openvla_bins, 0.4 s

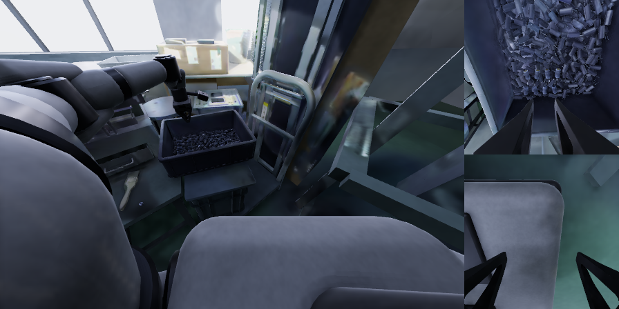R 254 469 614, -1 69 72, 100 1 1, 89. L -204 -165 595, 4 69 72, 25 69 -67, 27. Base. Camera 505, 1 -70 -72

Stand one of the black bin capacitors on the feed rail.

128 128 128 128 128 128 252 124 164 156 120 100 132 60 128 128 128
